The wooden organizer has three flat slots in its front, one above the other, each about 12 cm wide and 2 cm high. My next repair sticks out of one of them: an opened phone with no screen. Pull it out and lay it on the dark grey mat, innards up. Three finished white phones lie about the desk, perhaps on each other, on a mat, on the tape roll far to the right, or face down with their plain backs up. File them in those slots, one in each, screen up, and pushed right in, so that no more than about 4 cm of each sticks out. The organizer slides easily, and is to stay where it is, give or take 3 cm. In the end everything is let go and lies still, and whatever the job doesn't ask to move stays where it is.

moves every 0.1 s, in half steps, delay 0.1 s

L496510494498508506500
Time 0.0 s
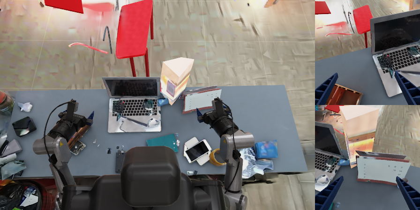C567 R563770367475556579595499531101e577761256 L408772363518556581597503476101e409766255

L495520488495516514500
L488534477490526521500e432468473
L488544469488534527500e414454469
L479556460483540535500
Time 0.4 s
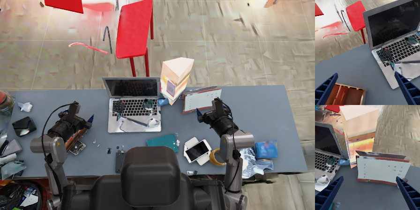C567 R563770367475556579595499531101e577761256 L407775361523559577593510465101e404763253

L483558461483544537500
L481556460483544537500e431444490
L481558460483544535500e430436492
L479560458483544537500
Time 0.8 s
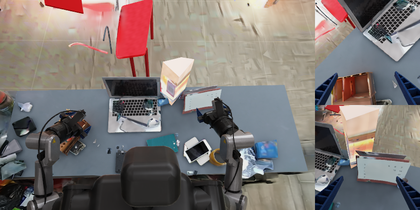C567 R563770367475556579595499531101e577761256 L403787353527575560569528433101e388752250

L481558458483544537500
L483556459483546537500e459448513
L481556462483546537500e459444517
L479556460483546537500
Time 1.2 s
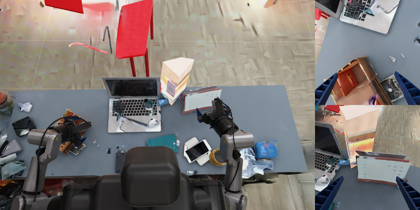C567 R563770367475556579595499531101e577761256 L399799344522588542534534412101e380743252

L481554462483544537500
L481554460483544537500
L483554463485546537500e484470525
L483554463485546537500e486470527
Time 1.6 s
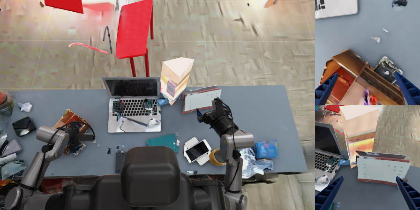C567 R563770367475556579595499531101e577761256 L395810336508596526495527404101e376737256

L481552460483546537500
L485548465485542533500
L486542471488536529500
L494534475490530521500e500496520
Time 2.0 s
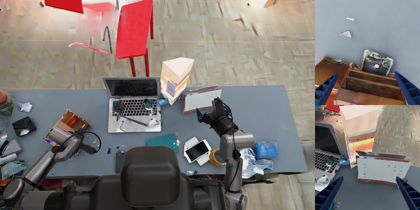C567 R563770367475556579595499531101e577761256 L391819330491598517463513408101e375735260

L497528482491524517500e498490520
L491516487495516514500
L497510492497510508500
L498506496498506504500
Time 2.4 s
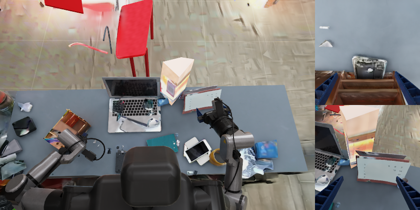C567 R563770367475556579595499531101e577761256 L389825326481597514447501415101e375734263

hold
hold
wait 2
L488514505
L475526510
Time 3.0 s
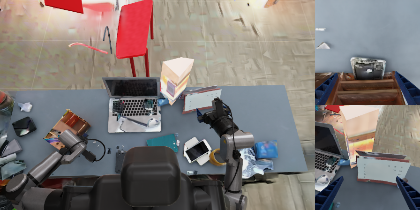C567 R563770367475556579595499531101e577761256 L389826325480597513445500416101e376735263

L475526508
L483518507
L492518503
L496518502
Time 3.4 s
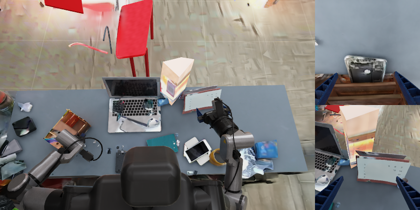C567 R563770367475556579595499531101e577761256 L384831327480597513445500417101e376736264

L498518502e502498506
L498512502e499494508
L496506502
L496506500
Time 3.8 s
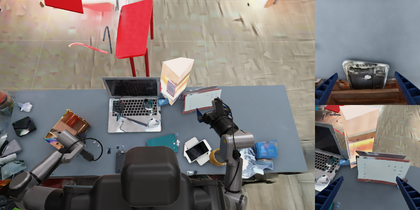C567 R563770367475556579595499531101e577761256 L384834327480597513445500417101e377736265

L498508500
L500510500
L500510500
L502508500
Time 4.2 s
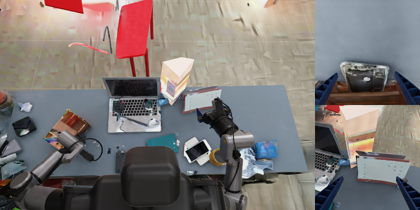C567 R563770367475556579595499531101e577761256 L384836327480597513445500416101e377737265

L502504502500502500460
L500502502500502500460
L500500502502500500460
L500500500500500500460
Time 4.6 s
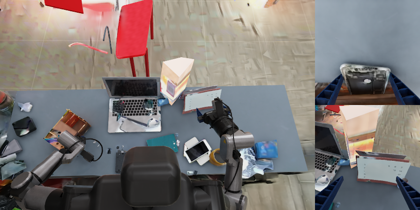C567 R563770367475556579595499531101e577761256 L384836327480597513444500417078e378737265

L500500498500500500460
L500500500500500500460
L500502500
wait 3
R497510490498490496500 L508498495
R493520481497482490500 L515496489
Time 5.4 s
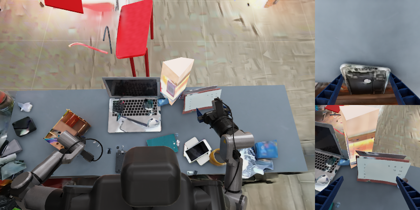C567 R563770367474556578594499533101e578761255 L384836327480597513444500417078e378738265

R493536467493472483500 L536494477
R485546459490460479500e556462478 L551494468
R486556449488454475500e566452481 L570498457
R487562443488450471500 L576500452
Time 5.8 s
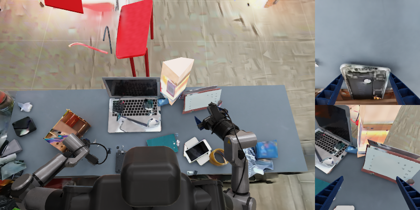C567 R560776362465562570586491551101e584757253 L390836323479597513445500417078e378738263

R485564443488450471500 L578500448
R483562442486450473500 L578500448
R481560442486448473500e545452514 L591482463500492498490e523524518
R482558444488448471500e547448520 L604462478500482498490e525514562
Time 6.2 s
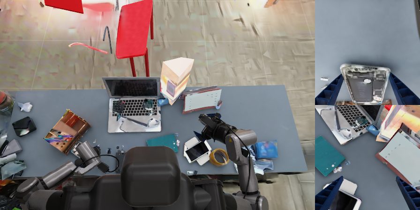C567 R556790349456577547554481582101e594749252 L408835312479597513446499416078e382743263

R485560443488448471500 L614452501502476500490
R481558442488448473500 L616452505502474500490
R480558444488448473500 L611454513502474504490e585422695
R482558444488448471500e520464548 L617460515502474504490e616440662
